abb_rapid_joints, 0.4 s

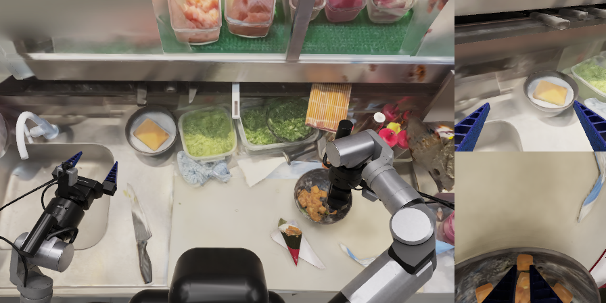R joints 84 -145 -81 -79 -113 84 39, 349 -356 62, -29 -9 -95, -92 30 25, 17. L joints 8 41 29 -136 59 48 93, 442 317 217, 94 -26 -22, -27 -96 -2, 103. Camera 35 -32 1211, 40 -1 -92, 0 -100 1
T_ROB_R: MoveAbsJ [83.8,-145.4,-80.9,-79.2,-113.1,84.2,38.6], vmax, fine, tool0;
T_ROB_R: g_MoveTo 16.7;
T_ROB_L: MoveAbsJ [8.2,40.9,29.1,-136.1,58.7,47.8,93.2], vmax, fine, tool0;
T_ROB_L: g_MoveTo 103.4;

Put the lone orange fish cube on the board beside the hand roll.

T_ROB_R: MoveAbsJ [83.2,-144.9,-81.1,-79.6,-113.2,84.9,38.7], vmax, fine, tool0;
T_ROB_R: g_MoveTo 8.0;
